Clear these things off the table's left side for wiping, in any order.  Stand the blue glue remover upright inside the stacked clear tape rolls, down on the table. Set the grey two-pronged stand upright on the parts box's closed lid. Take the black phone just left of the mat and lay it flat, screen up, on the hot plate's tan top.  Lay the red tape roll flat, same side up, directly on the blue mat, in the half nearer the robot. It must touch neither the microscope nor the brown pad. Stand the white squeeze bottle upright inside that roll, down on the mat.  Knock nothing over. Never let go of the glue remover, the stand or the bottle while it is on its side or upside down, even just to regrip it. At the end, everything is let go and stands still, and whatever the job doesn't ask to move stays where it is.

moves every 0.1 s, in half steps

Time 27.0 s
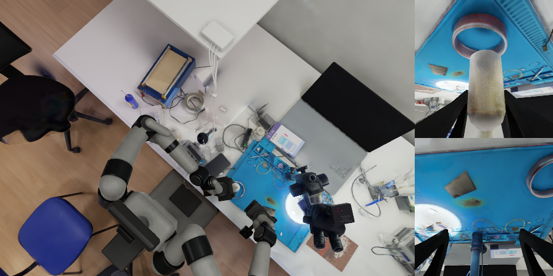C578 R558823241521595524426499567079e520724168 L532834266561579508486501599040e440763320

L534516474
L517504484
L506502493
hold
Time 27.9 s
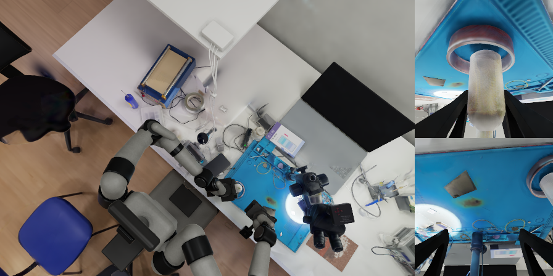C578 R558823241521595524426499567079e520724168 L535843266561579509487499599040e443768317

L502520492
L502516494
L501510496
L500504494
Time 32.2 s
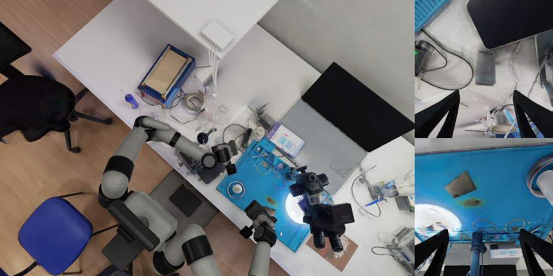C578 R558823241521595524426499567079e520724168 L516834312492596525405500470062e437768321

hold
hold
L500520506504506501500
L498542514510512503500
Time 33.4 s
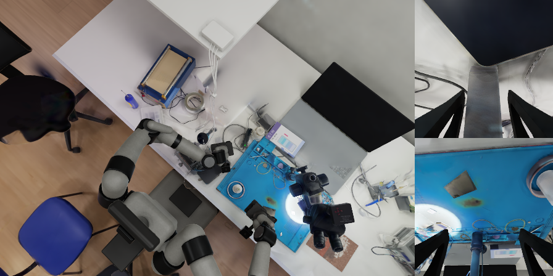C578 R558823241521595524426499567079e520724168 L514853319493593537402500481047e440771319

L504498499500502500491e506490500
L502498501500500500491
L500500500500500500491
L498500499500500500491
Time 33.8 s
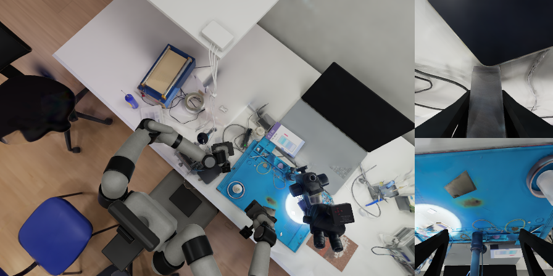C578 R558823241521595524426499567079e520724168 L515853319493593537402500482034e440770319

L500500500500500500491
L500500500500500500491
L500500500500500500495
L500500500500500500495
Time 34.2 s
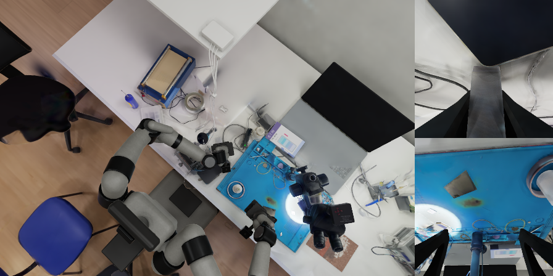C578 R558823241521595524426499567079e520724168 L515853319493593537402500482031e440770319

L500500500500500500495
L500500500500500500505
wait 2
L500474494
L501448490
L506422471
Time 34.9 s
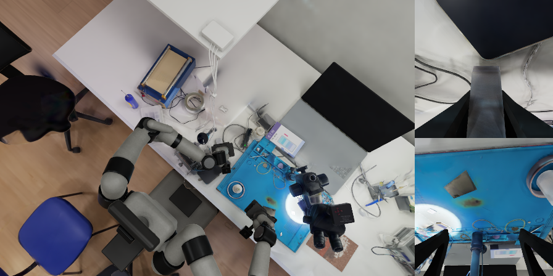C578 R558823241521595524426499567079e520724168 L515847316494593537402501482031e440766319

L505412458
L495416445e518424495
L483424441e515418492
L458436434502510501500
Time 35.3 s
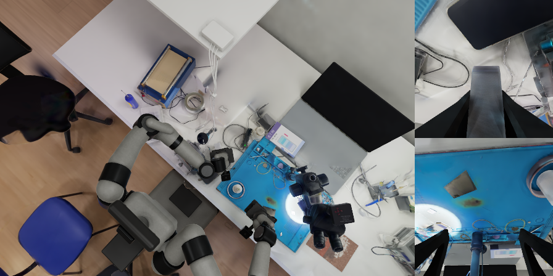C578 R558823241521595524426499567079e520724168 L512832305494593537402500482031e442753319

L435444426501516498500
L405462430499514502500
L398470442501512502500e469430493
L401472468502512501500e454426493
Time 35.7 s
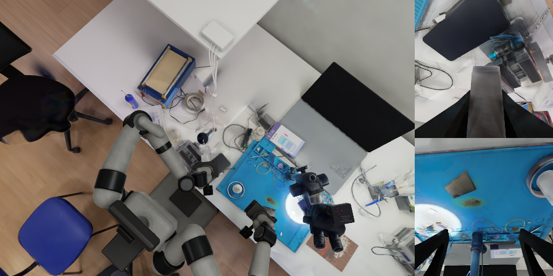C578 R558823241521595524426499567079e520724168 L493825291496593537400499493031e435741319

L406472488503514497500
L403480529503508497500
L399484551
L409488581501502498500
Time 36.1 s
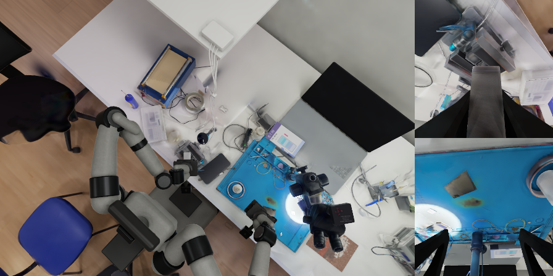C578 R558823241521595524426499567079e520724168 L472822296499593537400499500031e414730317

L416492593501504498500
L419492604
L421494605503500497500e370464422
L421498611e391476422
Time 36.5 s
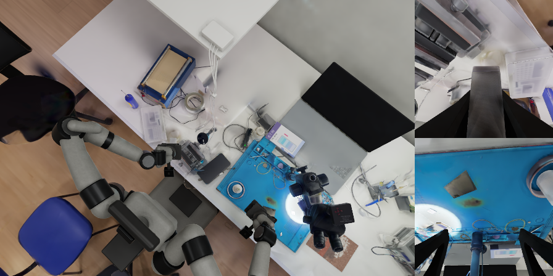C578 R558823241521595524426499567079e520724168 L456823315501593536400499503031e385723306

L420498608504500499500
L420514600502502499500
L419528596
L424552580
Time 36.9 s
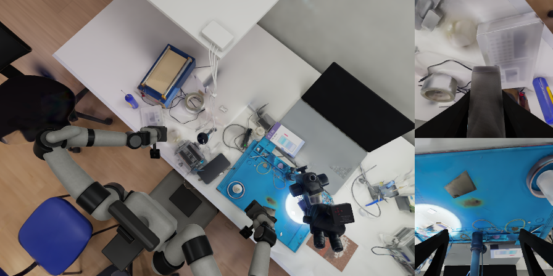C578 R558823241521595524426499567079e520724168 L440827335502593538400501503031e373723297

L432568566
L445570541e501528527
L460558530e499530525
L473544513
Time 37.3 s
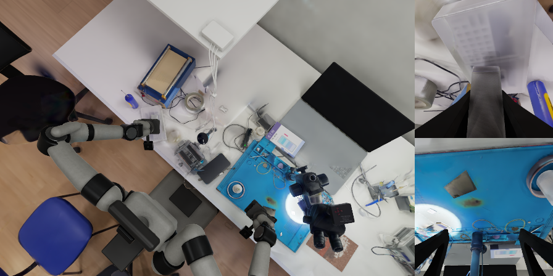C578 R558823241521595524426499567079e520724168 L430838344502592538400501503031e374727301

L476536504
L493522502
L501518504
L501512502
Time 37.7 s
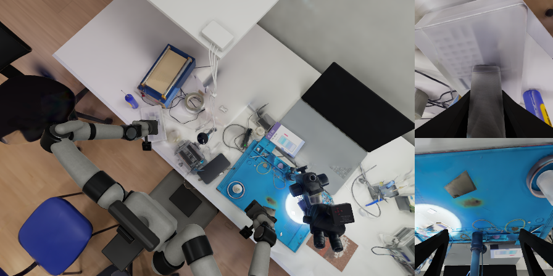C578 R558823241521595524426499567079e520724168 L428843344501593537400500503031e375728303

L501504502
hold
hold
hold
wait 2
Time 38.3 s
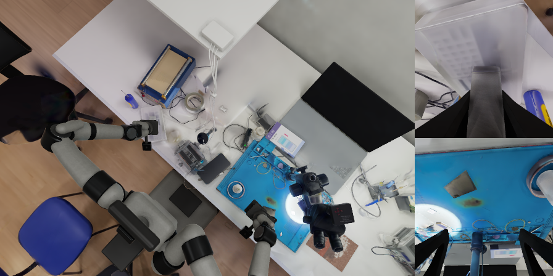C578 R558823241521595524426499567079e520724168 L428843345501593537400500503031e375729303

hold
hold
L500502500500502500522
L500500500500502500522
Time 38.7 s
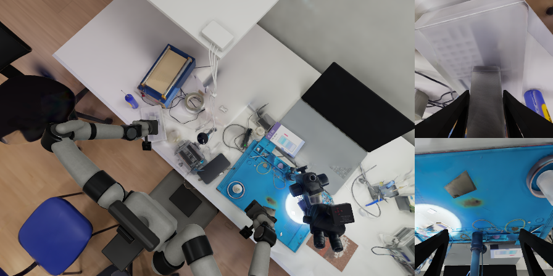C578 R558823241521595524426499567079e520724168 L428843345502593538400500504044e375729304

L500500500500500500514
hold
hold
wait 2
L499476489
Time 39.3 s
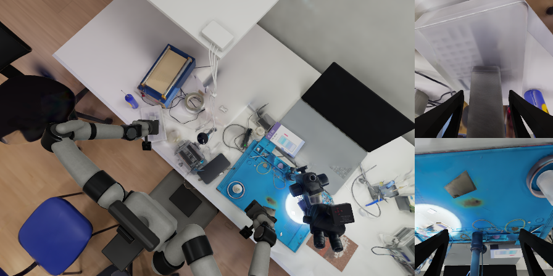C578 R558823241521595524426499567079e520724168 L428843345502593538400500504052e374728302

L500450479
L497426474
L492418475
L477432492508504500500
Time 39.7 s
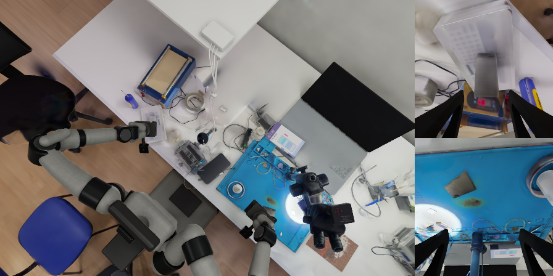C578 R558823241521595524426499567079e520724168 L428830340503592538400501506052e366725291

L467450507513508497500
L438472528518516497510
L423482545522524494510
L401488564529524493513
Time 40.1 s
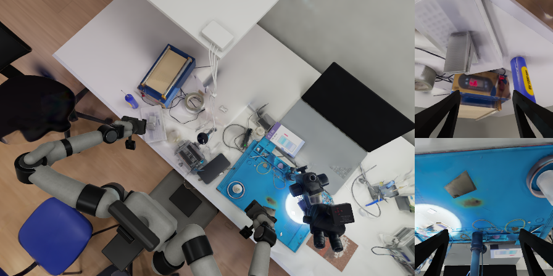C578 R558823241521595524426499567079e520724168 L418824344510588547402501519060e359725279

L398490567529524492509e486494461
L412492554524522494510e500488484
L418502540519516497506
L443510517511512499505
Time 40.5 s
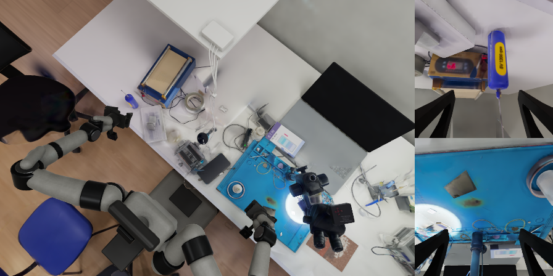C578 R558823241521595524426499567079e520724168 L399823357523576561407500536074e358724273

L462500518509508498500
L487496511505504497500
L495498505
hold
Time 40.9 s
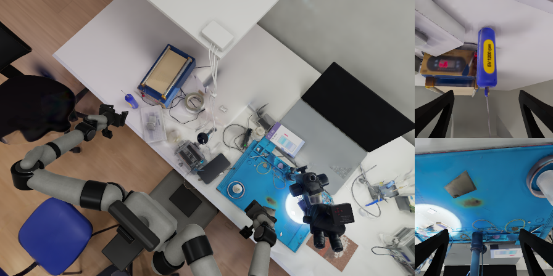C578 R558823241521595524426499567079e520724168 L395822359525574563407500538075e358724275

hold
L509514521
L517528542
L528538558498502499496
L531544561
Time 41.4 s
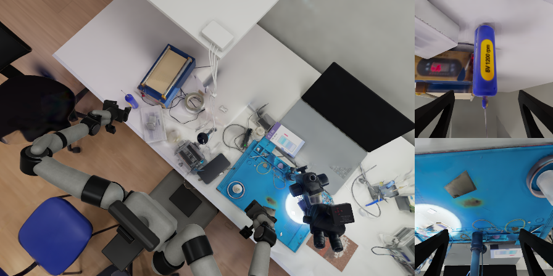C578 R558823241521595524426499567079e520724168 L398828368525574562408499538072e363725286

L529536554500502500495
L525530538
L517524530
L511518528
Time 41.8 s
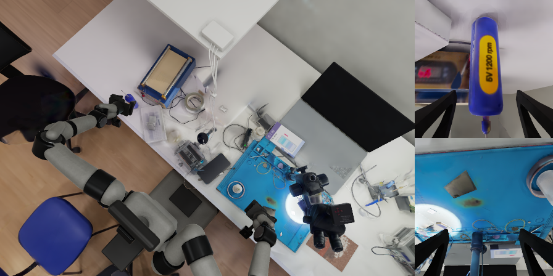C578 R558823241521595524426499567079e520724168 L402834376525574562408499539069e369728298

L508510515499498498494
L505502505499498498494
L501498502500498500488
L499498504500498500488
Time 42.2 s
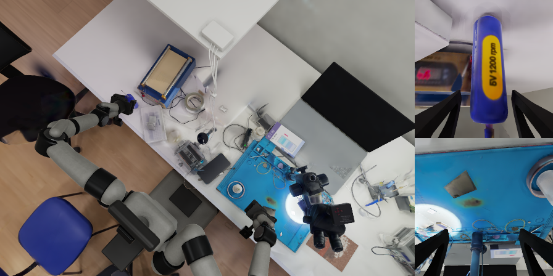C578 R558823241521595524426499567079e520724168 L403835376526574562408499539058e371729300

L499498502500498500488
L499498502501498498488
L499498502500500500488
L499498502500500500488
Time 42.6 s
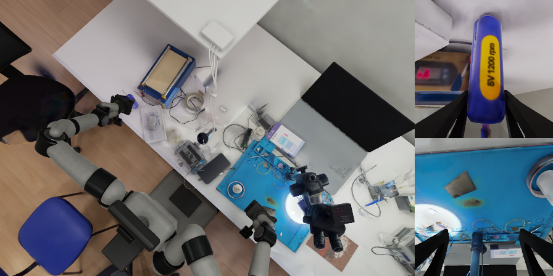C578 R558823241521595524426499567079e520724168 L403835377526574562408500539040e371729300

L499498502500500500488
L499500502500500500494
L499500502500500500494
L499498502500500500494
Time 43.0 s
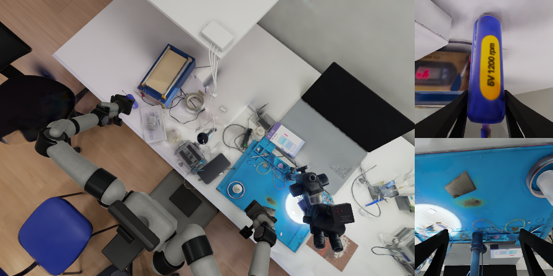C578 R558823241521595524426499567079e520724168 L403835377526574562408499539040e370729300

L499498502500500500504
hold
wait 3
L501472498
L501444496
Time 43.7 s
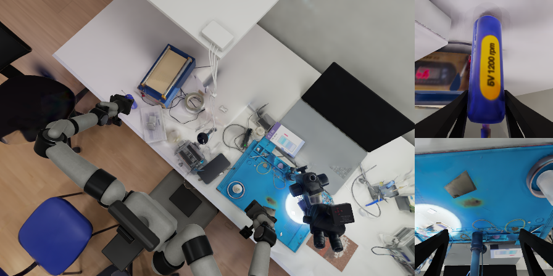C578 R558823241521595524426499567079e520724168 L402832376525576560408500538040e369728297

L504398499
L509374498
L516368500507500498500
L523378498506500500500
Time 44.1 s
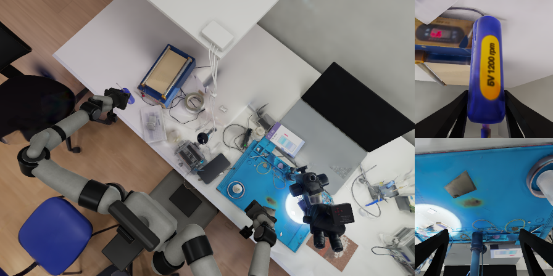C578 R558823241521595524426499567079e520724168 L404812376526575561408501538040e362724284

L549410489
L567430490504504499500
L600464482501508498500
L621482484500508500500
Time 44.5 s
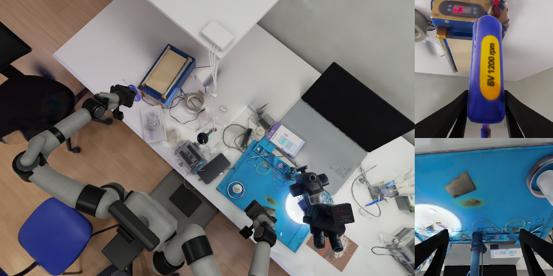C578 R558823241521595524426499567079e520724168 L418798373527575561408500540040e361723281

L638494480502510501500
L640496483502508501500
L636504482500508500500
L636506482500510500500
